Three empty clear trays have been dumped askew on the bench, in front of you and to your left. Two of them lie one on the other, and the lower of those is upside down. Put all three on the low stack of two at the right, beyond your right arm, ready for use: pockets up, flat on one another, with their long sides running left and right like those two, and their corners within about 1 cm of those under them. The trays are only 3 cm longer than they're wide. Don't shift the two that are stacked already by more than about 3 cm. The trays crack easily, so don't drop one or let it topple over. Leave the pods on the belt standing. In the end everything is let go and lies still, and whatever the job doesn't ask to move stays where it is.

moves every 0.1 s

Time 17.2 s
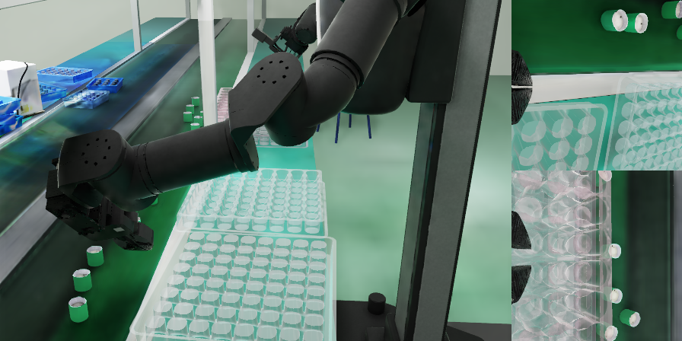C523 R493625698439579503505500600016e596556645 L447638473531574560595472486000e507558435

R517479496501499501500 L499521510
R518480491501498502500 L500520510
R519485479500497503500 L503516508
R519488470500495504500 L506512506
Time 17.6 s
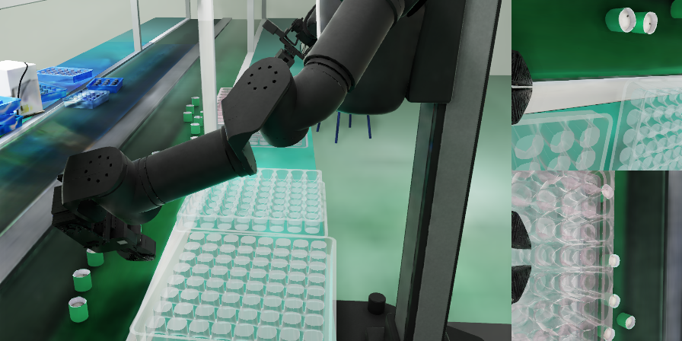C523 R500618692436577501501500600016e605554639 L447645475531574560595472486000e506561439

R520493457499493504500 L511508503
R521496451499492505500 L516504502e513498484
R520499447499491506500 L518501499e515495480
R519502447499491505500 L521502496499502500500
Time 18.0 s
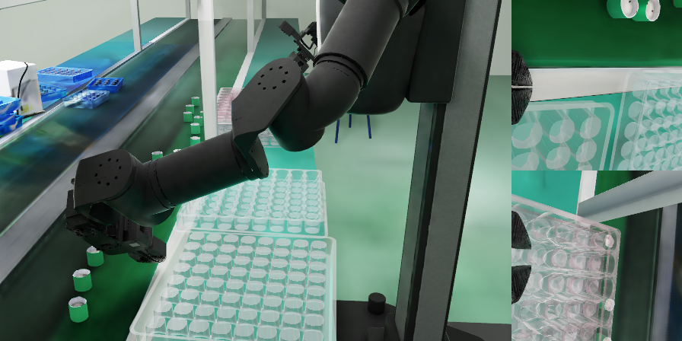C523 R506616675431572494491500600016e616553627 L452646476530574561595473486000e510560435

R512507445499491505500 L523501499500503500500
R507510444499491505500 L524501500500504499500
R501514443498490505500 L524501499500503499500
R497517443497490505500 L523501500500503500500
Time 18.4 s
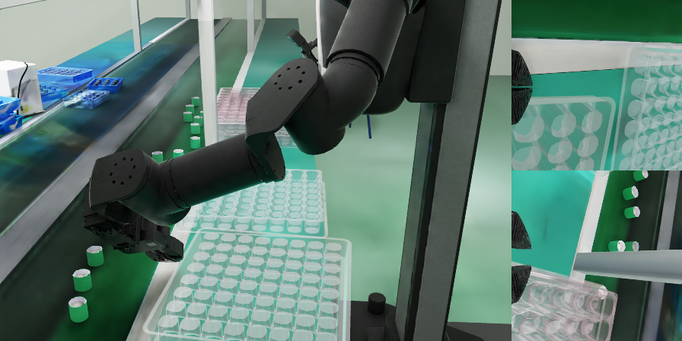C523 R508621650426565482475499597016e623551615 L461645475533573559594473481000e516559428

R494518443497489505500 L521501499
R493518444497489505500e502495502 L519500500499503499500
R490516446497488504500e498496513 L515501500
R488516447498487502500 L512501501
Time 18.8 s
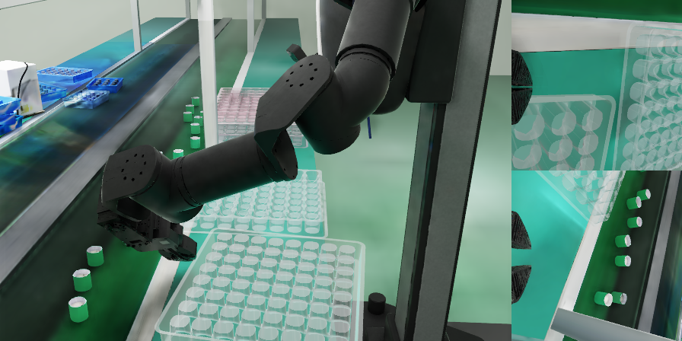C523 R504627628426559467459500591016e622552615 L467645475535574558594473478000e520557425

R480513450499485501500 L508502500
R473509452500483500500 L504502500
R469506455501481499510e469517535 L502502500
R468504455501480499510e462518537 L502502500
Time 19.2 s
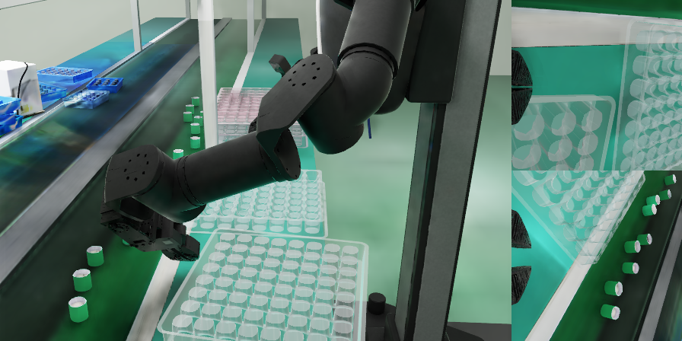C523 R494631609437560451438500579020e613557626 L468645475535574558594473478000e521557424

R472502457502480498508 L502502500
R478501460503481498500 L502502500
R489495465505481498500 L502502500
R499491470506482498500
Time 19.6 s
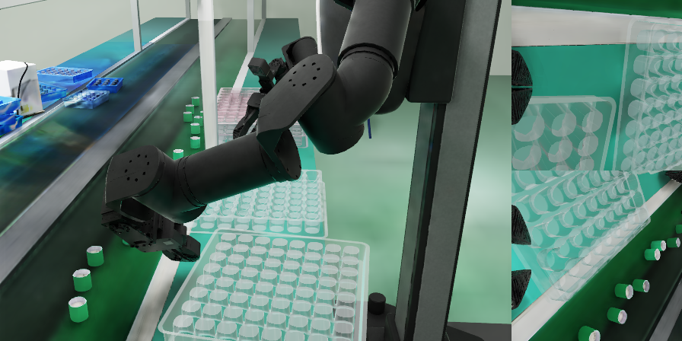C523 R488632594455566440419499559025e599561638 L468645475535574558594472478000e521557424

R508488474507482498494
R514487476508482497494
R516486477508482497495
R516486476508482497500
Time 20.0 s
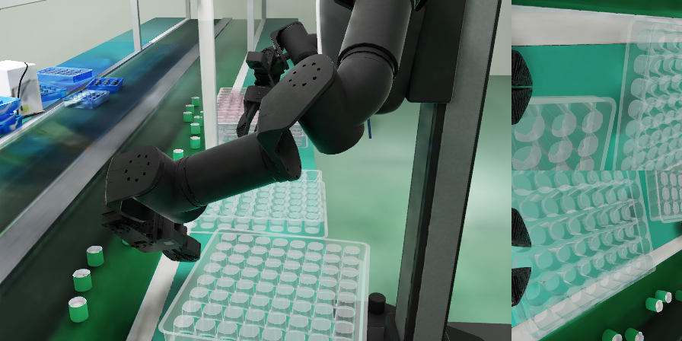C523 R493627585474575439407498537020e590557647 L468645475535574558594472478000e521557424

R516487478508483497500
R515486478508484498500
R512489482506487498500
R510490484504488499500
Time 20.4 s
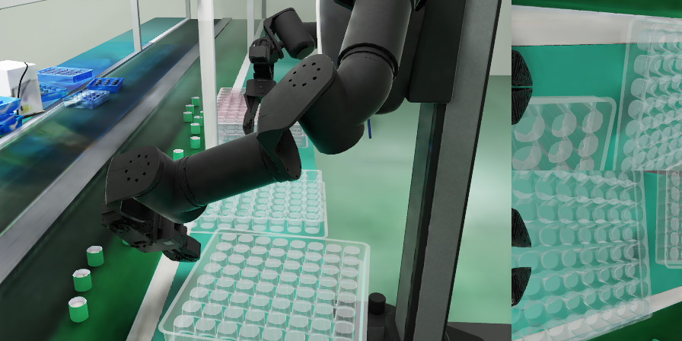C523 R499623577490581443401499517020e579555654 L468645475535574558594472478000e521557424

R506494491504492499500
R504495494502495499500
R501497497
hold
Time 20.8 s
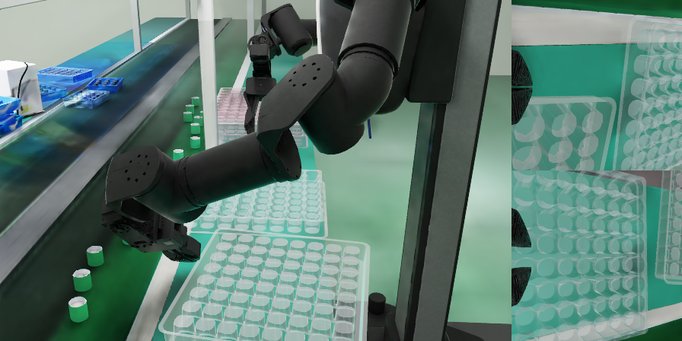C523 R500622575494583444401500511020e574555655 L468645475535574558594472478000e521557424

hold
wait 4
R499507486
R498514473499500500500
R498516466497499501500
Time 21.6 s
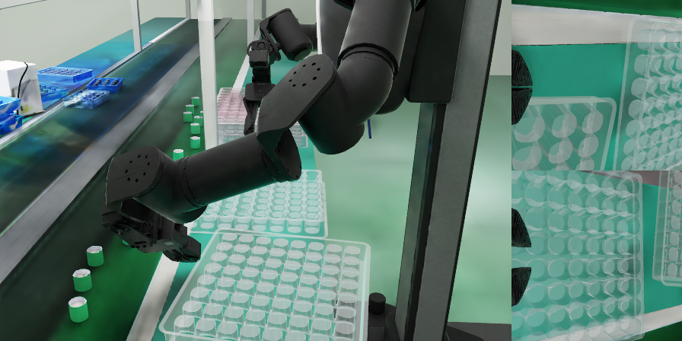C523 R500625568494582444401500510020e571559653 L469645475535574557594472478000e521557424

R498510479
R498511479
R496515474498500500500
R498517466497500500500
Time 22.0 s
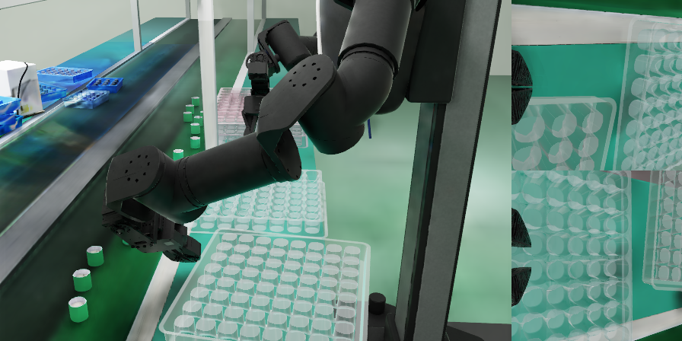C523 R499631558494581442401500510020e568566647 L469645475535574557594472478000e521557424

R498511480
R499510478498500500500
R496515474
R498516470498499500500
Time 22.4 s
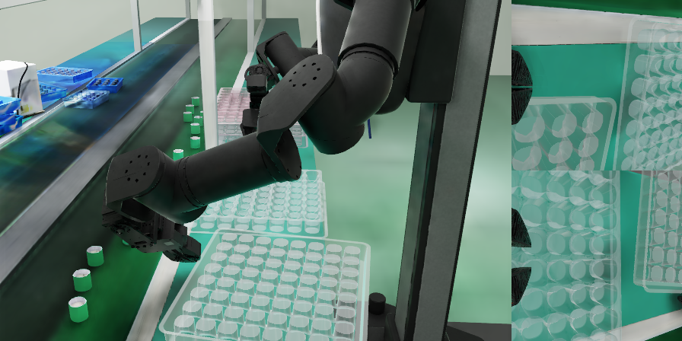C523 R498636548494580440401500510020e565573640 L469645475535574557594472478000e521557424

R498516473
R497516479
R499512485
R498511489
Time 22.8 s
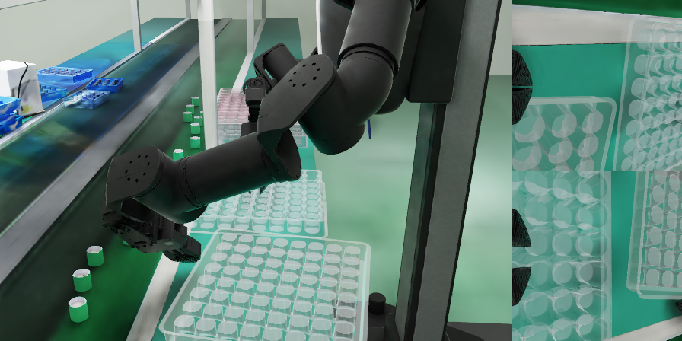C523 R498642541495579439400500510020e563577635 L469645475535574557594472478000e521557424

R498511491
R499510492
R499505496
R499504496
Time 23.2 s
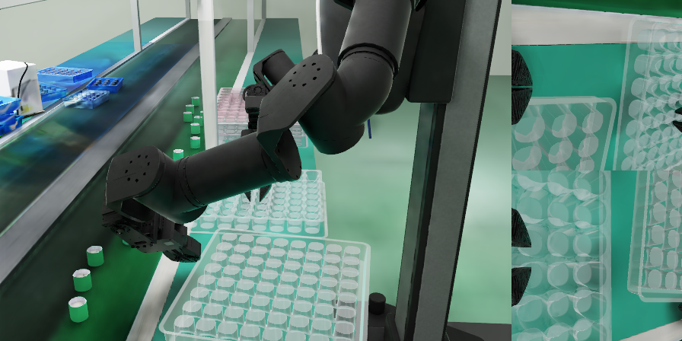C523 R498645538495579439400501510020e563579632 L469645475535574557594472478000e521557424

R498505496
R499506495
R498506495
R498506495
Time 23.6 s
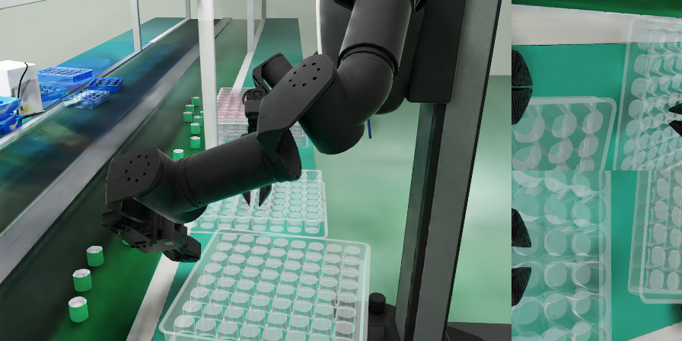C523 R497647537495579439400501510020e562580631 L469645475535574557594472478000e521557424

R498505496
R499502498499500501480
R499500499499500501480
R500501501500501500488
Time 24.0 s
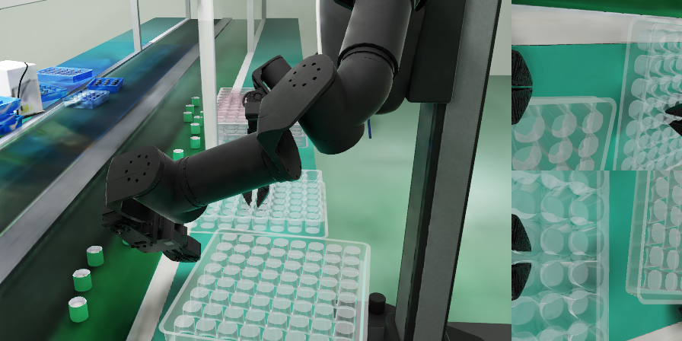C523 R497648536494579438400500509011e562580630 L469645475535574557594472478000e521557424

R499501501500501500490
R499501501500500500490
R500501501500500500490
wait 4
R499494503 L497492497
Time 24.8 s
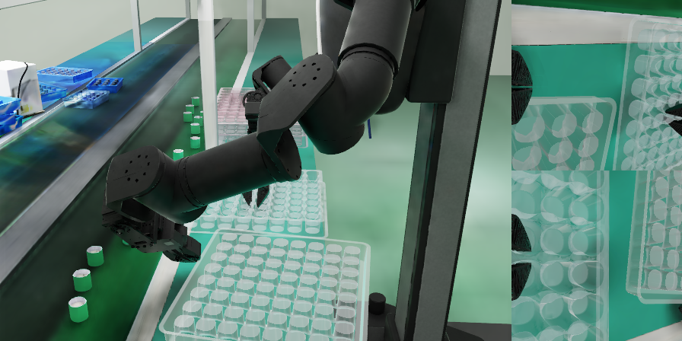C523 R497648536494579438400500510011e563580631 L469645475536574557593472478000e521557423

R499487504501501500490 L493484495501499500500
R499475510501503500490 L489473489503497500500
R499465514499504501490 L487468485504495499500
R497462527499506501490 L493474481505491497500
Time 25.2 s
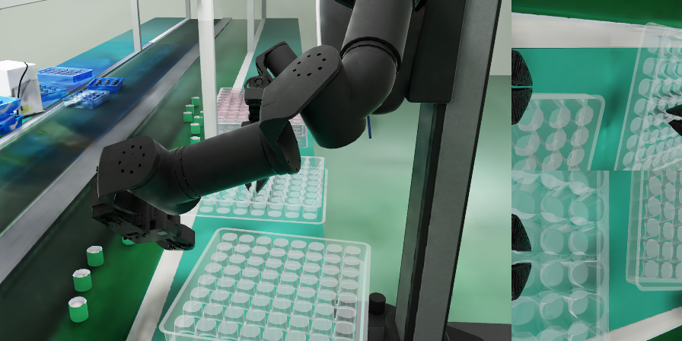C523 R497639543491580440401500515011e565577635 L466635472534569563594471482000e522554421

R497463535500508500490 L499481479507487496500
R496463542500509501490 L506489475508485495540
R496463544499510501490 L508492475509485495540
R498466547500510501490 L509493476509485494540
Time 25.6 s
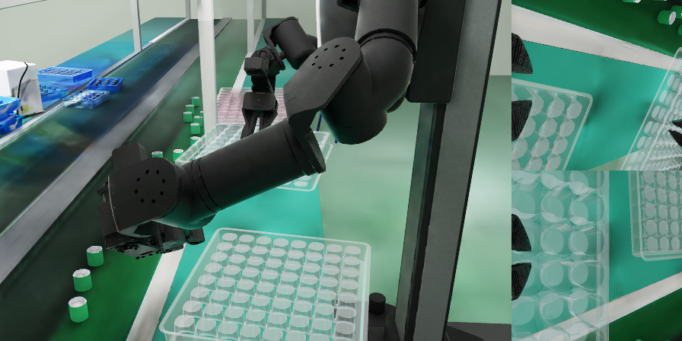C523 R496625560483580442404500529011e575569642 L468630464524557578594465497032e527551417

R500467547500510501490 L509493476509485494540
R507473547500509500490 L510493476510485494538
R512480548500507500490 L510493476509485494527
R521488548500506500490 L510494476509485494513
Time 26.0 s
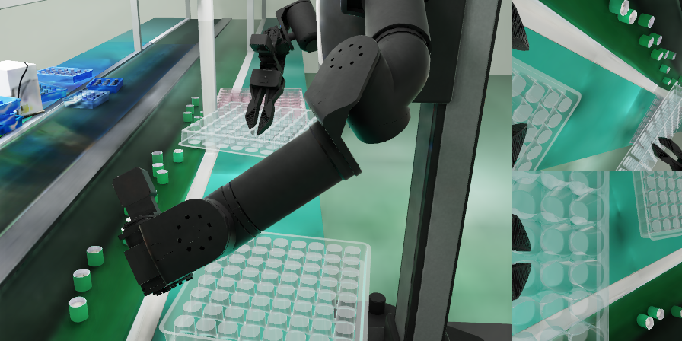C523 R499615579476579444408500539011e592559644 L471627456510543590589456511074e533550414

R527494550500505500490 L510493476509485495500
R533499550500504499490 L510494476509484494500
R534502553501505499490 L510493476509485494500
R535502552501505499490 L511493477509485494500
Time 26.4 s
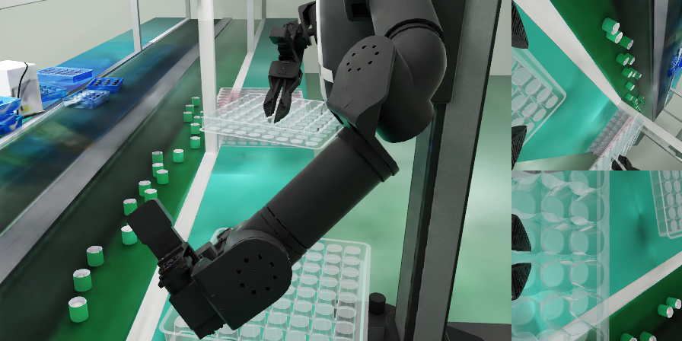C523 R510614596473579444410499543011e611549637 L474624448494530595582447522076e539549412

R534501552501505499490 L510493477509485494500
R533501551501504499490 L511493477510486494500
R532501551501504499490 L510493477510485494500
R528500549500506499490 L510494478509485494500
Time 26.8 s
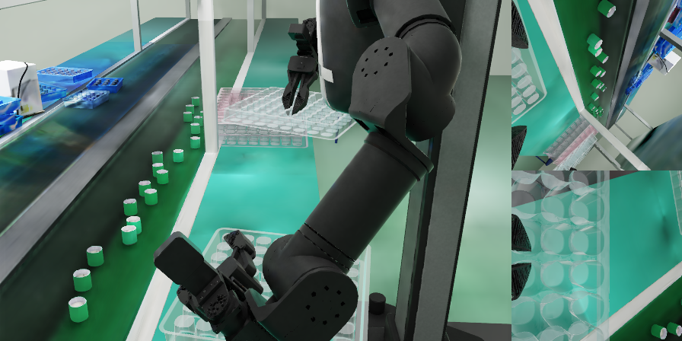C523 R523614616471579446412500547011e622541627 L477621439474517595571436530076e544548411

R524500548500508500490 L512494478509486494500
R513500544501511500490 L510492477510485494500
R504500541501514499490 L510493478510485494500
R494498537500516500490 L511493479509486494500
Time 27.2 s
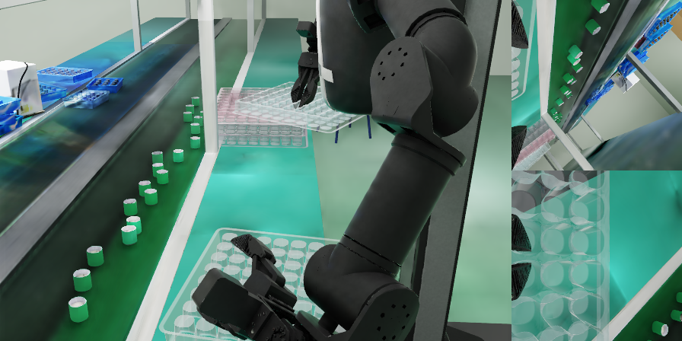C523 R530615636463580453422501563011e625540624 L481617429452505588556425535076e551546410

R488498536500518501490 L512492480510486494500
R486498534500519501490 L517492484510486494500
R485498534500519501490 L521493487510486494500
R485497534500519501490 L531495494510486493500
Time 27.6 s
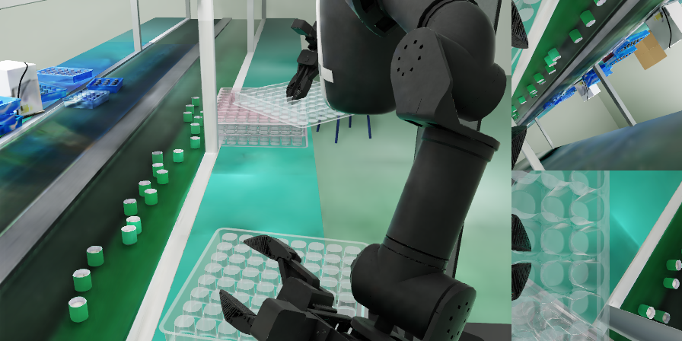C523 R525615652451580465443501582011e623543623 L488614422434497575542415533076e558541408

R485497534500519501490 L538495499510486493500
R485497533500519501490 L547496506510487493500e534481500
R484497533500519501490 L549495508511487494500e542484504
R483497533501518502490 L549493504511484494500
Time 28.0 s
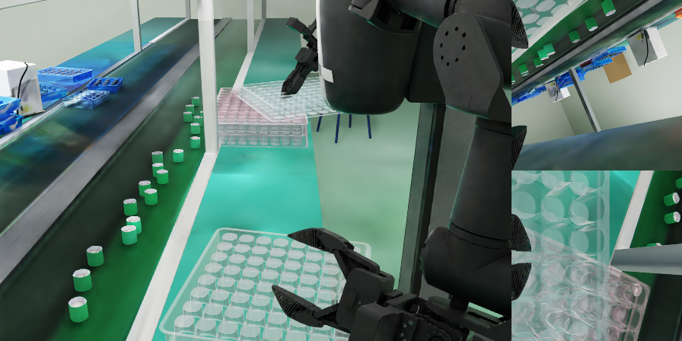C523 R521615665444580479466501594011e621547624 L504613423421494561529408528076e569535408

R483496534501518502490 L548493506510484494500
R484497534500518501490 L549495507511485494500
R483496534500518501490 L549496507511485494500e547491520
R484496528500516502490 L547503509511485494500e550497526
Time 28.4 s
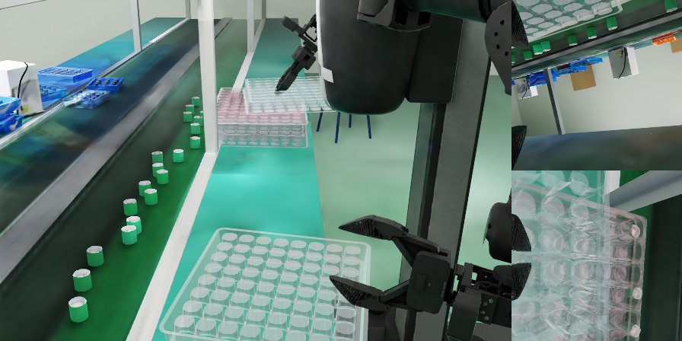C523 R516615681440580498497500600011e615554627 L526611426408495539513402517076e586530413

R486495523500513502490 L545507507510483495500
R491496511500506501490 L542516510509485495500
R493496503 L540522513510486496500
R497498499 L532523512508488497500e527519531
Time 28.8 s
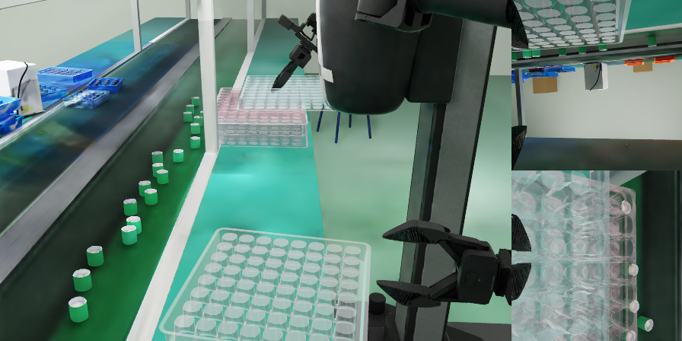C523 R513615686440580503506500600011e612558628 L544618430402498519503400505076e600533423

R498499498 L525521510506491497500e523516529
R498499498 L516514504503493498500
R498499498 L509508502502496499500
R498499498 L503504501
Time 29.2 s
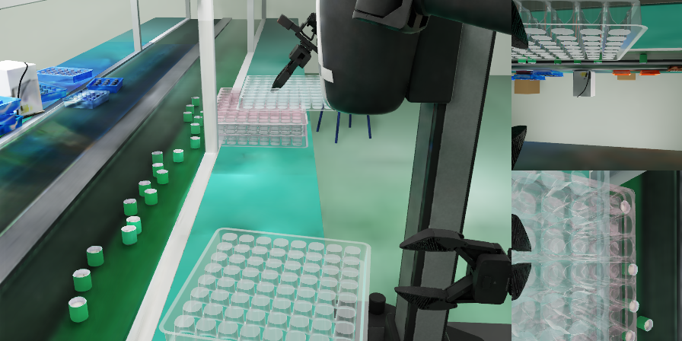C523 R513615686440580503505500600011e611558628 L551623432401500511500400500076e606538431

R499499499
L498499500
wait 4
R489500510 L500514506
R479501520 L500527512
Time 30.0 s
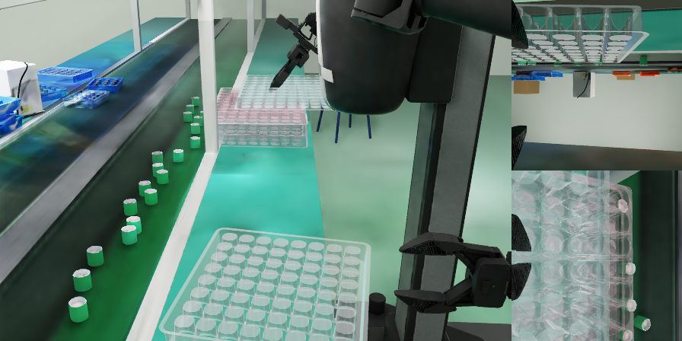C523 R510614688439580503505500600011e609558631 L551627433401500511500400500076e606541432

R477500521500499501490 L500529514
R476501518 L500530514
R473502517 L501533515e497534525
R475501514 L500529513e496530524
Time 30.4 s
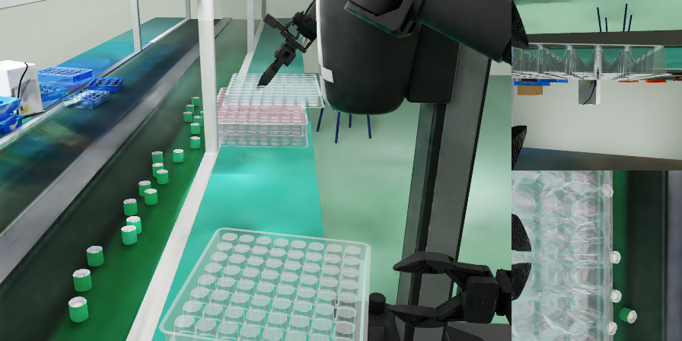C523 R500615696439579502504500600011e600559639 L551639440401500512500400500076e604554440

R474503510 L492525508
R472506507 L484524509
R480503503 L488516509
R490504502 L486508505
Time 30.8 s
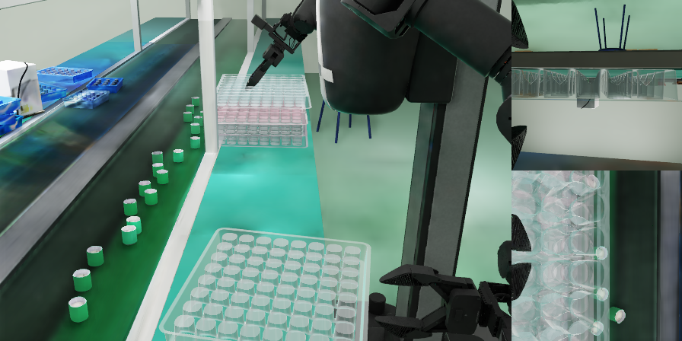C523 R491616698439579502504500600011e593559644 L547646443401500511500400500076e601561445

R495507502 L483505503
R495506501 L480502503
R496504501 L485501500
R498503501 L489500499e502500504
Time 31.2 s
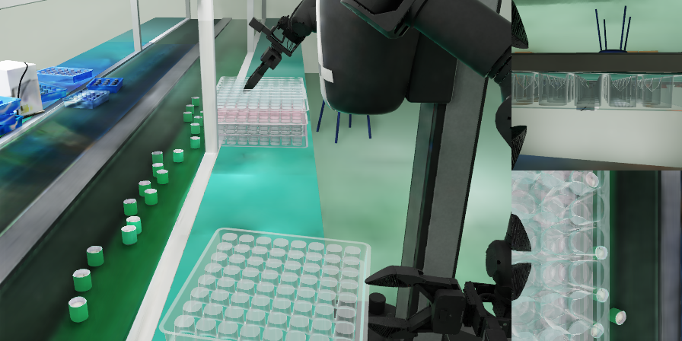C523 R490618698439579502504501600011e592560644 L541648444401500511500400500076e601562444

R499503501 L490500499e503500504
R500503502 L491499498
R500502502 L493500500
R500502501 L494500501
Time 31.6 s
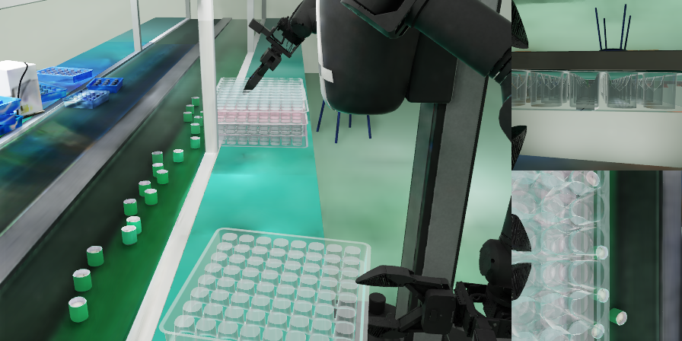C523 R490619698439579502504501600011e592560644 L537647445401499511501400500076e601562445

R500502501 L495501500
R500502501 L495501499
R500502501 L495500499
R500502501501500500514 L496500499500500500460
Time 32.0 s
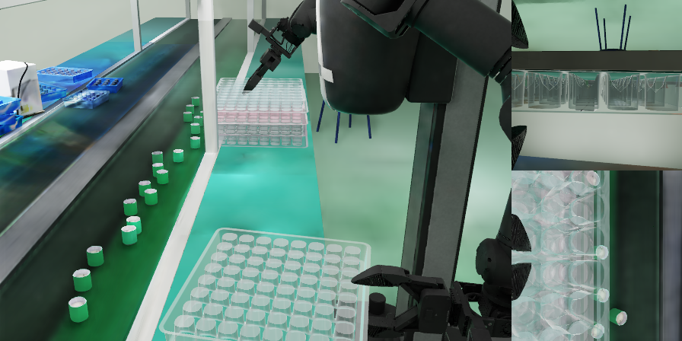C523 R489620698439579502504500600011e591560644 L535647445401500511500400499072e601562445

R501502501501500500505 L498500499500500500460
L499501499499500500460
R501501501 L499500499499501500460
L500501499500501499463
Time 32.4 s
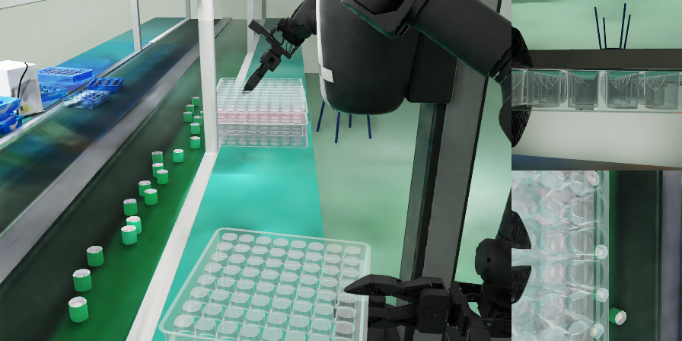C523 R489620698438579502504500600016e592560644 L535647445401499511501400500035e601562445

L500501499500500499465
L500501500500500500465
L500501500500500500465
hold
